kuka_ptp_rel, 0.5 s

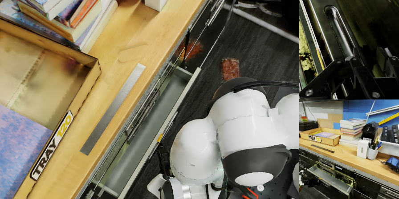R joints 27 58 10 -120 -101 111 87, 464 124 23, 61 -63 -49, -31 38 -87, 30. Camera 316 446 1300, 20 -34 -92, -86 -51 0

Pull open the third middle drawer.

PTP_REL {A1 -0.92, A2 -5.06, A3 2.07, A4 -4.05, A5 0.58, A6 1.98, A7 -6.96}
GRIP(30.1)
